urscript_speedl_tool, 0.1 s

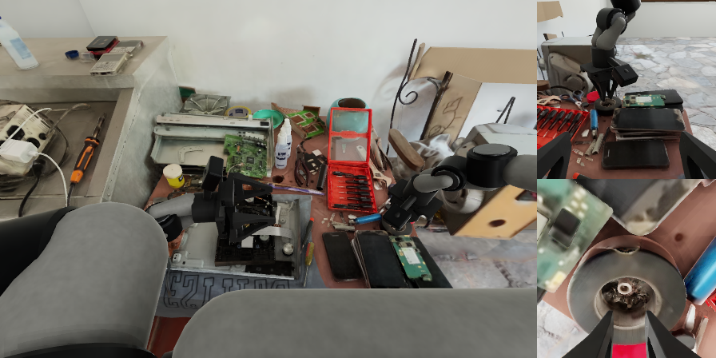R 346 516 358, 0 100 0, -65 0 76, 20. L 3 360 280, 100 0 7, 7 1 -100, 70. Base. Camera 556, 1 72 69, 100 -1 0

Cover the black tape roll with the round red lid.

speedl(in_tool([-0.016, -0.011, -0.058, 0.03, 0.05, -0.17]), a=5) # right
rq_move(125) # right
speedl(in_tool([0.000, 0.000, 0.000, 0.00, 0.00, 0.00]), a=5) # left
rq_move(50) # left
set_base([0.000, 0.000, 0.00])
